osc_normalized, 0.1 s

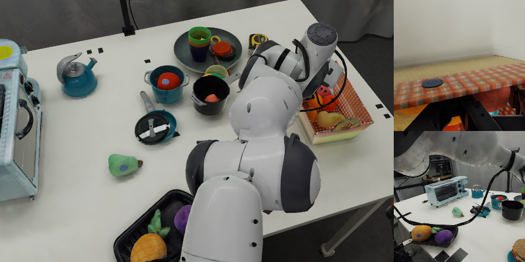R 675 -542 62, 27 -21 -94, 95 -8 29, 45. Camera 38 -3 926, 55 -16 -82, -28 -96 0

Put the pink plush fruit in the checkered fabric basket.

[-0.001, 0.000, 0.003, 0.000, 0.000, 0.000, 0.77]
